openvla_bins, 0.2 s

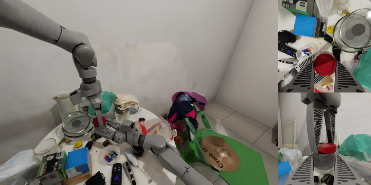R -218 195 647, -93 -18 32, 37 -46 81, 69. L -223 156 628, 0 86 50, -52 -43 74, 69. Base. Camera 642, -1 -87 -50

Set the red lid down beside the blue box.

128 128 128 128 128 128 60 128 123 125 128 128 128 125 128 128 128
